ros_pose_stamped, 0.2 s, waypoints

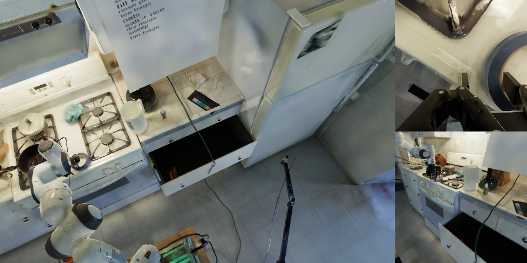R 685 196 22, 2 4 -100, 59 -81 -2, 47. Camera -61 -250 1436, 42 -20 -89, -43 -90 0
pose: {position: {x: 0.6847, y: 0.1962, z: 0.0215}, orientation: {x: -0.951, y: -0.309, z: -0.016, w: 0.015}}
gripper: {position: 0.0474}

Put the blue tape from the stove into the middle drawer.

pose: {position: {x: 0.6948, y: 0.1967, z: 0.0165}, orientation: {x: -0.948, y: -0.317, z: -0.023, w: 0.009}}
gripper: {position: 0.0076}
